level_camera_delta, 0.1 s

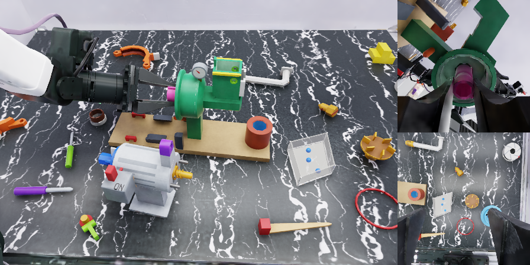R 291 147 376, 2 67 74, 100 0 -3, 91. L -60 370 430, 92 34 21, 11 -71 69, 28. Camera 483, -1 74 67, 100 2 0

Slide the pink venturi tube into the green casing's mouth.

R500500500 L504500500500500500472
